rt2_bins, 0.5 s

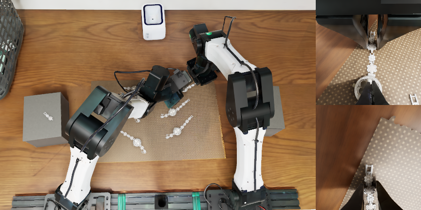R 423 -155 17, -3 -1 -100, -90 -44 3, 11. L 391 -96 23, 40 -72 -57, -88 -48 0, 1. Camera -8 32 903, 36 -4 -93, -3 -100 3

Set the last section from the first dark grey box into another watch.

0 126 130 126 128 128 128 236 128 128 128 128 128 128 253
